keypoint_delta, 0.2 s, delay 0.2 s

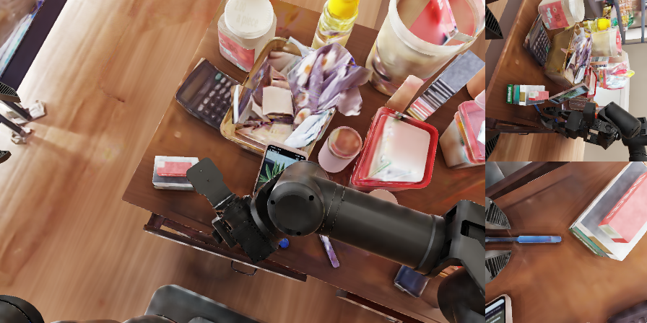R -26 827 121, -16 97 20, 77 0 63, 25. L -372 646 247, 94 34 -2, -2 0 -100, 94. Camera 851, 0 96 28, 100 0 0

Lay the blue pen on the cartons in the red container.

R499508501503501503496501497 L500500500
